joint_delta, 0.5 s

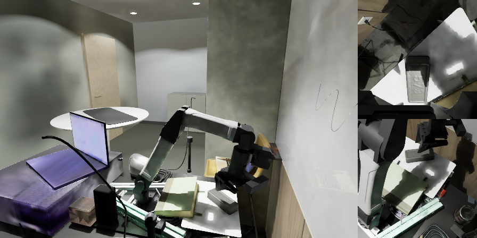R joints 0 118 106 -85 -6 39, 330 47 130, -15 10 -98, -64 -77 2, 52. Camera 367 -680 585, -27 93 -25, 96 28 0

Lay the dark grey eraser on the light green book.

R498500460544498492522
